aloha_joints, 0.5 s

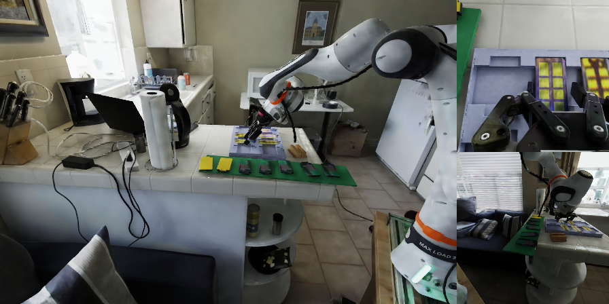R joints -8 25 -11 -107 54 143 92, 703 -157 29, 49 29 -82, 50 -87 0, 64. Camera 225 698 460, 50 -74 -45, -83 -56 1
[-0.136, 0.430, -0.186, -1.862, 0.938, 2.497, 1.607, 0.72]

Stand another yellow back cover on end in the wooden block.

[-0.136, 0.430, -0.186, -1.862, 0.938, 2.495, 1.607, 0.11]
